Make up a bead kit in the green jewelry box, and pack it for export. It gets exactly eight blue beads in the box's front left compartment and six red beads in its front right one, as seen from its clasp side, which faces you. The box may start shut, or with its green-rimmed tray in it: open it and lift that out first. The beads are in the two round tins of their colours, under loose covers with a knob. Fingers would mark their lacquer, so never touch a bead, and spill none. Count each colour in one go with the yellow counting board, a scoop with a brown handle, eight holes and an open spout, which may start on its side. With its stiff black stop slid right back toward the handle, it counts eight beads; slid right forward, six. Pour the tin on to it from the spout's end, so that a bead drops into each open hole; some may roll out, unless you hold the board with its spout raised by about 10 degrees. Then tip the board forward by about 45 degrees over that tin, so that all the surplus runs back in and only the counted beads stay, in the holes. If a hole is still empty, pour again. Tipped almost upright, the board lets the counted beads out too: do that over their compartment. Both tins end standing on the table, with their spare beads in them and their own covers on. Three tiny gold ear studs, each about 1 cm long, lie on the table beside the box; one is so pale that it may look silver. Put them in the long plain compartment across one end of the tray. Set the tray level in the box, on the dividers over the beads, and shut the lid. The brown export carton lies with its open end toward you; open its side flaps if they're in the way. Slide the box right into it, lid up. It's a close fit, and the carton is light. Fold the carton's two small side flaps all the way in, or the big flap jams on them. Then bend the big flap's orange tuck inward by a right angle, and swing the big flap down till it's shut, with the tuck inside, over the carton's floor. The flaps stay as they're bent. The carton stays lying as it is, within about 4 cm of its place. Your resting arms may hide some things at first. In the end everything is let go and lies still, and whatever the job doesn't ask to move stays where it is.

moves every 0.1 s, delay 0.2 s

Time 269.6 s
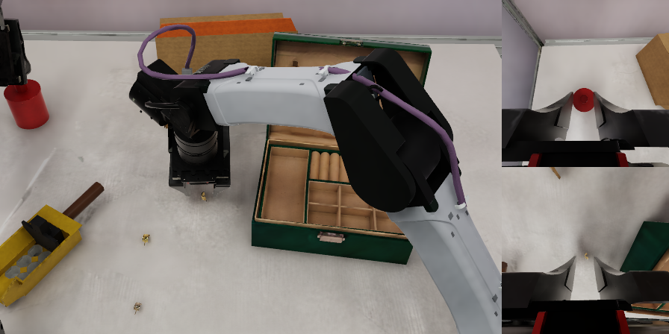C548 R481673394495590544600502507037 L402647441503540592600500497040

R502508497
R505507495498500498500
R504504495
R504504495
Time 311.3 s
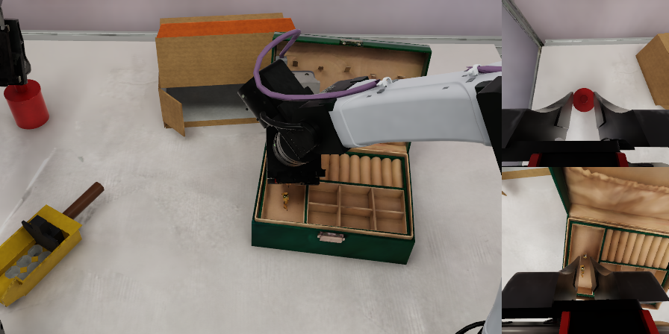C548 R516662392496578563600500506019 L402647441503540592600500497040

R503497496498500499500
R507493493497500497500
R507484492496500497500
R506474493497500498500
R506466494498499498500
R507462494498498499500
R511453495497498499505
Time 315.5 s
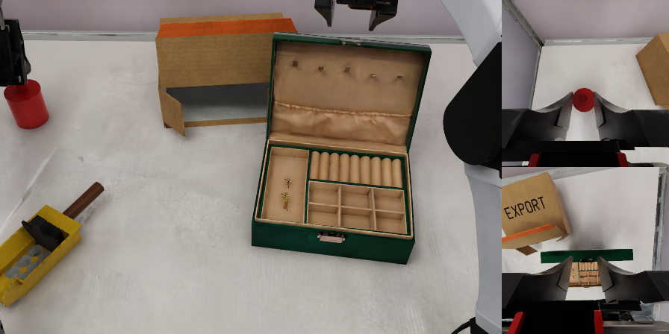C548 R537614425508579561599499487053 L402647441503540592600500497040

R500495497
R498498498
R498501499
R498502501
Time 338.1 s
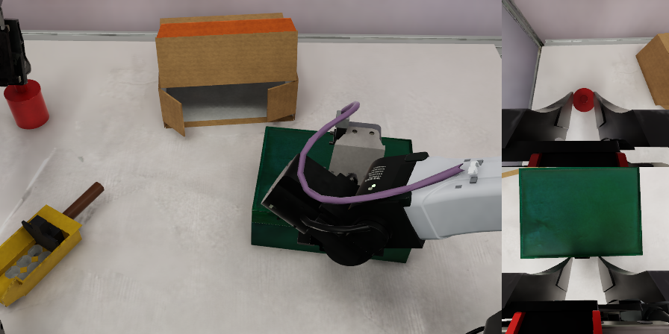C548 R531657365510562578599499488054 L402647441503540592600500497040

hold
hold
hold
hold
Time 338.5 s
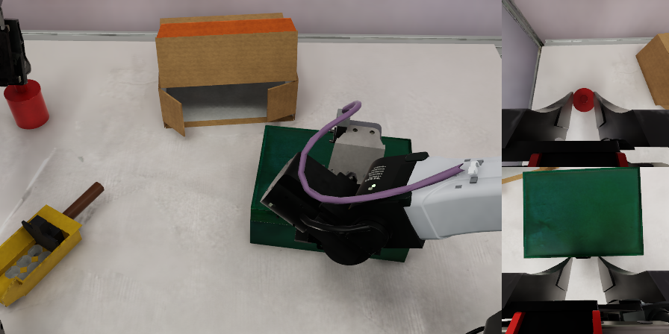C548 R531656366509562578599501487054 L402647441503540592600500497040

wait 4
R506498495500502498500
R511496491501504497500
R511494484501504496500
R512493477500502494500
R514497469493497489500
R519504462485492484500
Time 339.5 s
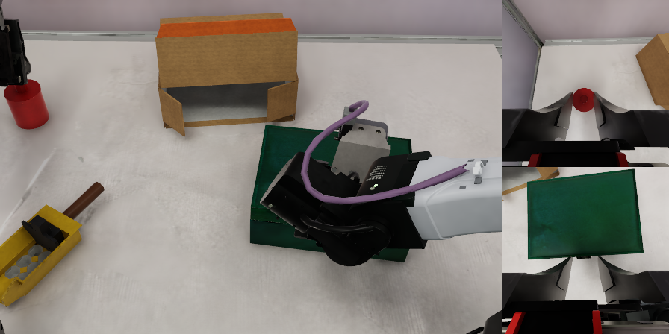C548 R530652365510558581598507483054 L402647441503540592600500497040

R531501466479490478500
R540497471474488474500
R545495474470486472505
R549495476467484471505
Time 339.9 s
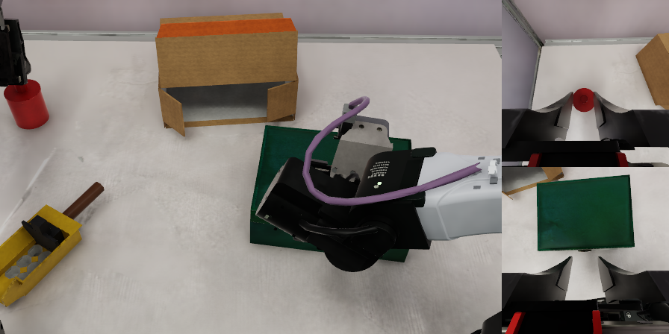C548 R530647361509561579599501488054 L402647441503540592600500497040

R548500475464481471506
R545502473462479472500
R541503473461477474500
R537503472460475477500
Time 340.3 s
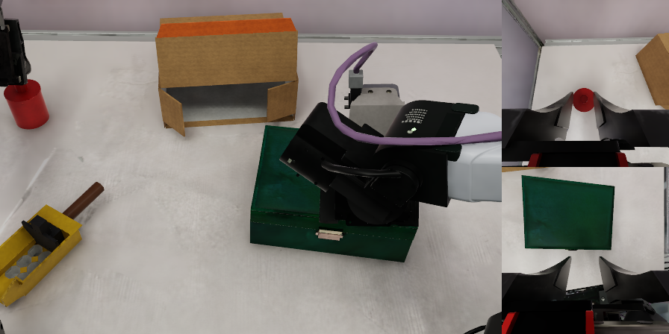C548 R540640363514571569599484496060 L402647441503540592600500497040

R534505473460473480500
R531506473459472482500
R528506473459471486507
R526505474460471490507
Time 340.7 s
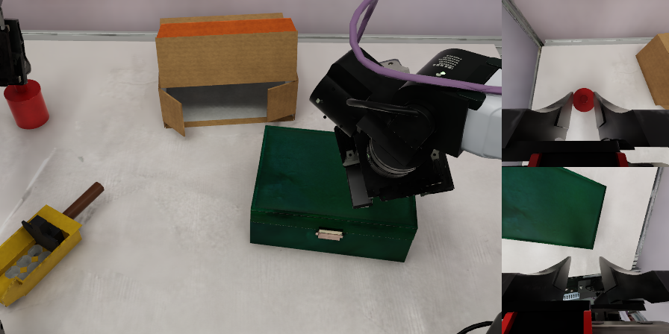C548 R549636364516582555595472514060 L402647441503540592600500497040

R524505474461471494507
R521505474461471497500
R518506474462471500505
R514506475463471503500
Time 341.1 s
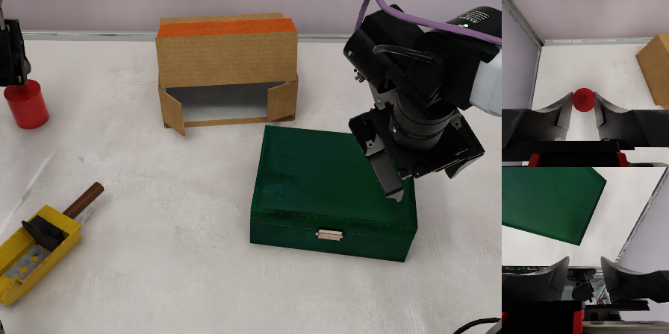C548 R556634366515590541589470534068 L402647441503540592600500497040

R512508475465470507505
R510508476466470511500
R506510477468470514505
R503510479470471517500
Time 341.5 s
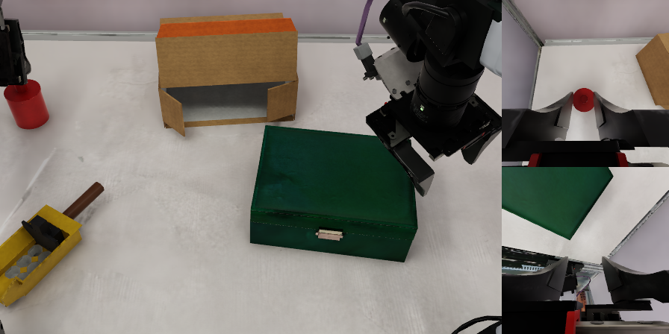C548 R562633368509596525581478554073 L402647441503540592600500497040

R499512480473471520505
R496513482475471523500
R493516486480471525500
R489518490484472527500
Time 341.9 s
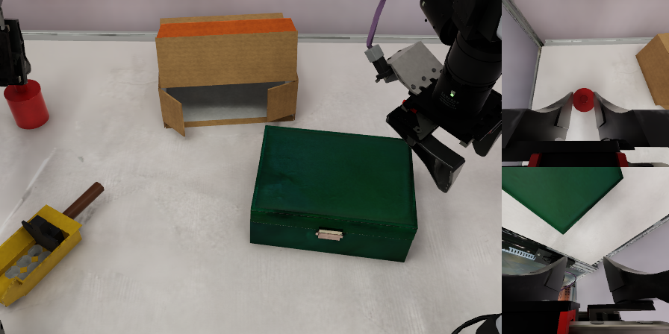C548 R569635372496599511568495573079 L402647441503540592600500497040

R486521495489473529500
R484522500493473531500
R482524501496475532500
R480526500497475532500
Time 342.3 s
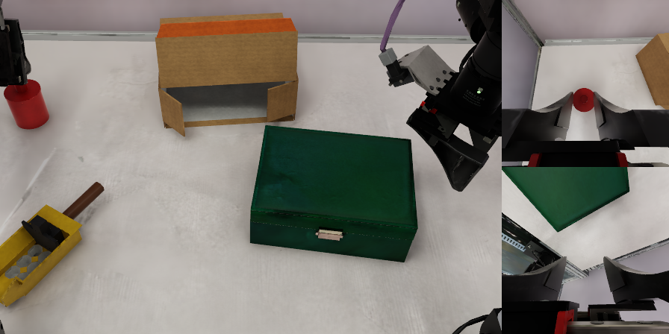C548 R572638375483598505555506583079 L402647441503540592600500497040

R478527497499477533500
R475529494500478533500
R474531494503480533500
R472530495505481534500
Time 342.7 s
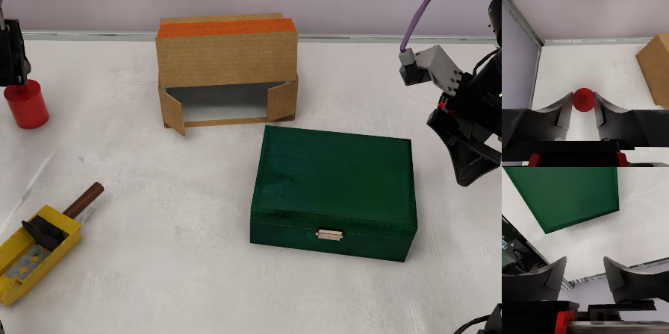C548 R575645382464593506536508593079 L402647441503540592600500497040

R470530497508482533500
R469530499511484533500
R467529497510487531500
R467526494509489529500
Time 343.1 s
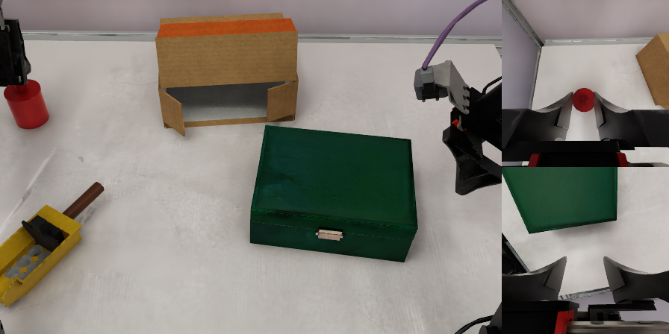C548 R576654387449585511521500598079 L402647441503540592600500497040

R467521493507491527500
R468515490503493524500
R470511484498495522500
R471508478494497520500
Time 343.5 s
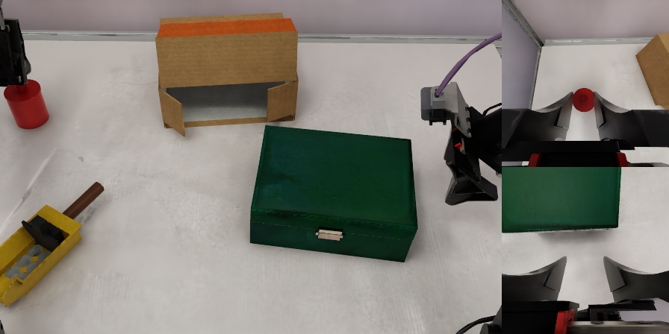C548 R575661389440578516514490599079 L402647441503540592600500497040

R471508472490498519500
R472509469487499519500
R472508468486499518500
R472509467486500518500
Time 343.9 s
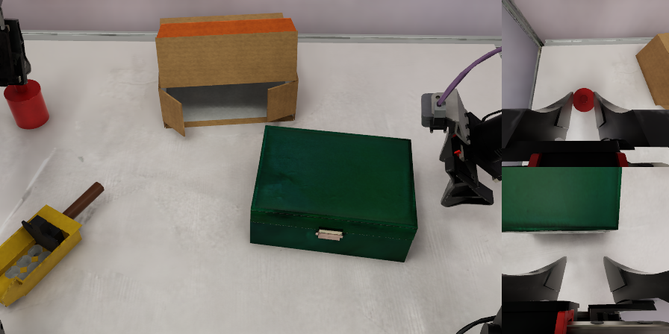C548 R574663390438576518512486598079 L402647441503540592600500497040

R472507467486500518500
R472506469487500518500
R473503472488500518500
R473502473488500518500
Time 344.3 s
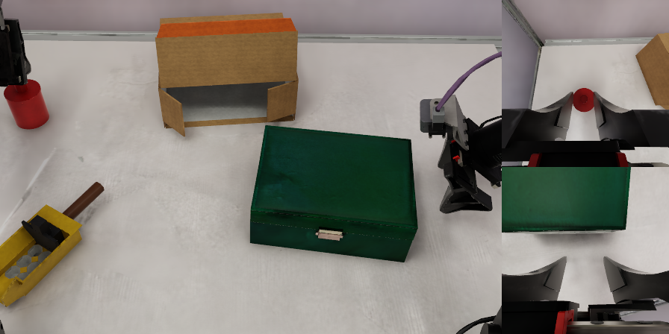C548 R574665389437576517512489599079 L402647441503540592600500497040

R473502472488500518500
R473502472488499518500
R475501474489500517500
R478497480491500515500
R482492486494500512500
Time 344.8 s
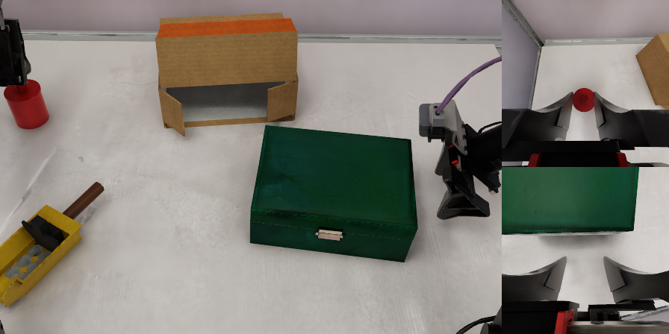C548 R572667385434574513513495599079 L402647441503540592600500497040

R486491492497500510500
R490492495498500507500
R493495498499500504500
R497497499
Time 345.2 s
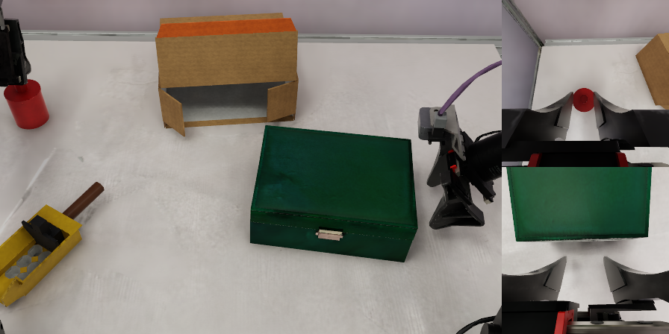C548 R568666382427568509513500599079 L402647441503540592600500497040

hold
hold
R501500502
R501500502
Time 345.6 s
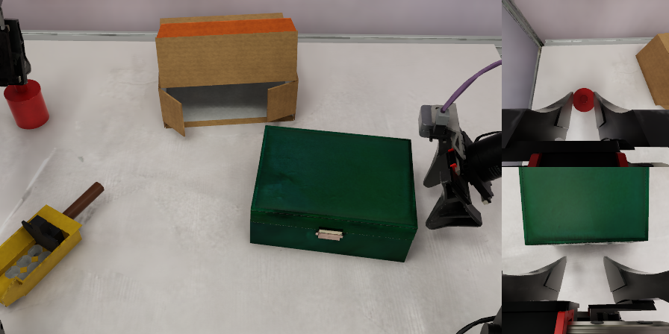C548 R567665381426566509513502599079 L402647441503540592600500497040

R501500502
R501500502
R501500502
R501500502
R501500502
R502500502
R496499507502501502500
R491497511504502506500
R484497512504502508500
R478497511503502511500
R473498508501500511500
R471500505500498510500
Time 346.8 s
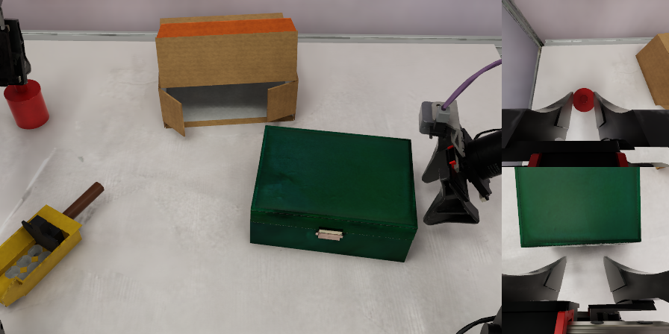C548 R566665384424564512514499599079 L402647441503540592600500497040

R470501503499496507500
R469502502498494505500
R464502501498491505500
R457502500498489506500
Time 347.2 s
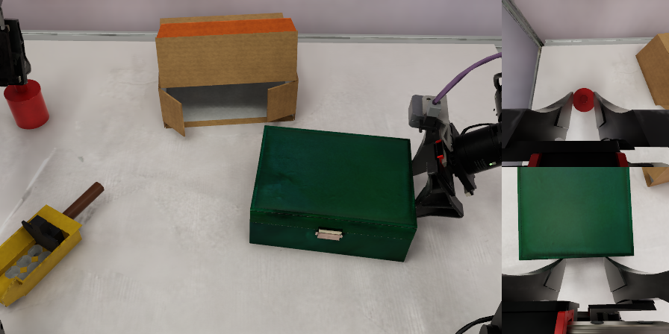C548 R561664386422561512513498599079 L402647441503540592600500497040

R455501499498489507500
R455500498497489507500
R457497498497490508500
R457496499497491508500
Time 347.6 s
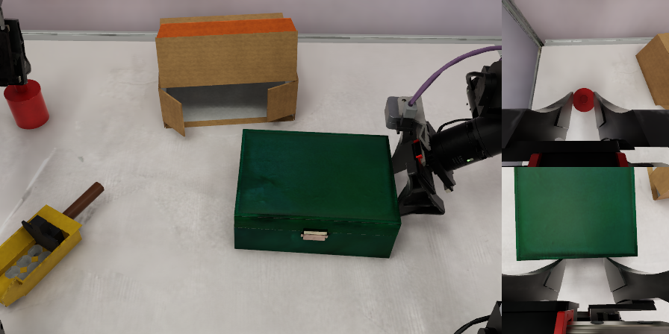C548 R552665387421562505503497600079 L402647441503540592600500497040

R457497496497492507500
R457498493497493507500
R458498492497495506500
R500500500500500500500
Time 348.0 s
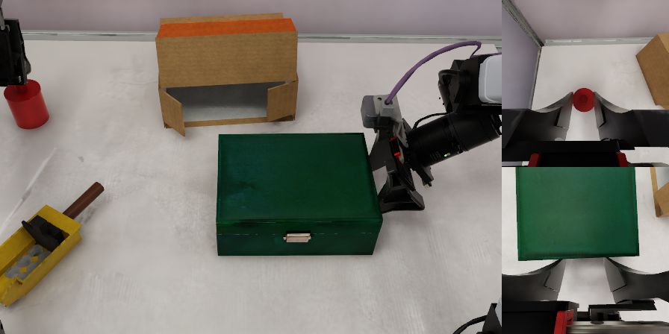C548 R545665388421561499496497600079 L402647441503540592600500497040

R500500500
R506500499
R503500498
R502500497
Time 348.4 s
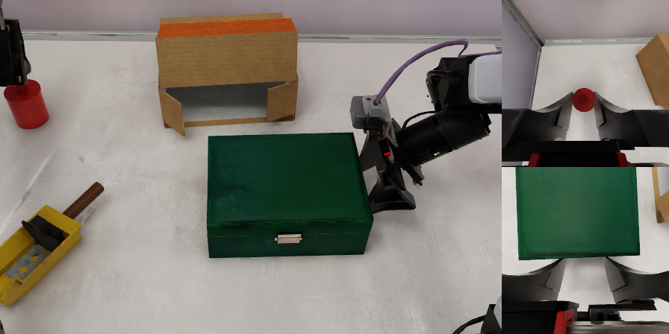C548 R544665388421562499496497600079 L402647441503540592600500497040

R502500497
R501500497
R501500497
R500499498
hold
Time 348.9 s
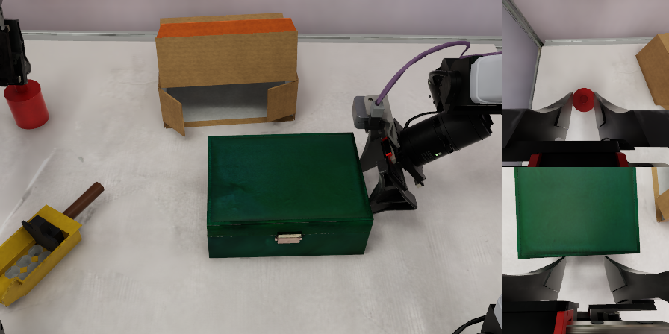C548 R544666388421562499497497600079 L402647441503540592600500497040

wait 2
R495497502500500502500
R491496505501501503500
R485496504500500504500
R480496503500499505500
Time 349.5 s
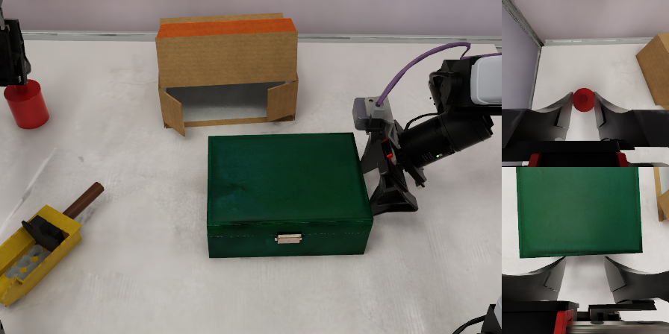C548 R544666387421561499496497600079 L402647441503540592600500497040

R477496502500499504500
R474497501500498504500
R470497499499497504500
R466497498499496505500
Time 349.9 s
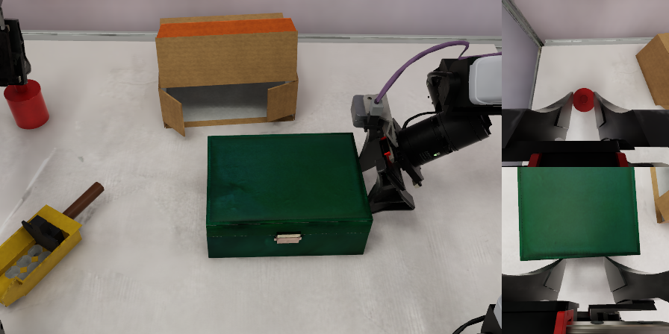C548 R542665388420561499498498600079 L402647441503540592600500497040

R466497498499496506500
R465498497498495506500
R465498496498495506500
R465498495498495506500
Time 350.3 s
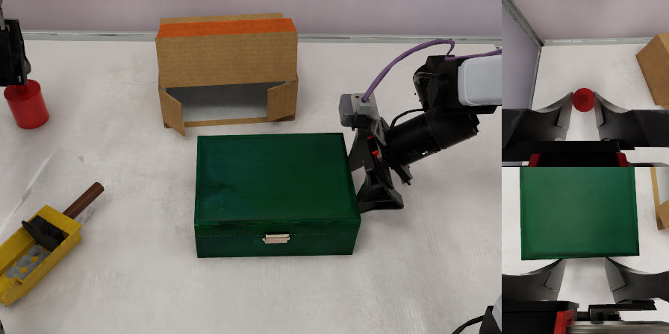C548 R538665388420560498496498600079 L402647441503540592600500497040

R469499496498495506500
R471499496498495506500
R472500495498495506500
R472500495498495506500
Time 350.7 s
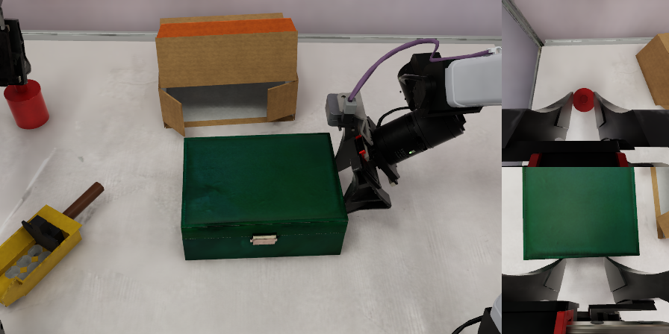C548 R534664387420560496494498600079 L402647441503540592600500497040

R473500495498495505500
R478502493497495504500
R482504491497495503500
R483504490497495503500
